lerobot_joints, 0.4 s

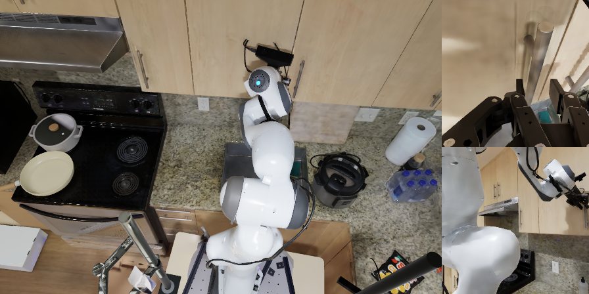R joints 20 -15 -22 -124 -39 159 -138, 657 -34 765, 78 -19 -60, -24 -97 0, 33. Camera -340 19 1637, 57 10 -82, 18 -98 0
{"j1.pos": 20.3, "j2.pos": -15.0, "j3.pos": -22.0, "j4.pos": -123.5, "j5.pos": -39.0, "j6.pos": 158.6, "j7.pos": -138.0, "grip.pos": 38}

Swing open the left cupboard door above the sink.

{"j1.pos": 20.3, "j2.pos": -11.4, "j3.pos": -22.8, "j4.pos": -121.4, "j5.pos": -38.3, "j6.pos": 160.4, "j7.pos": -138.0, "grip.pos": 37}
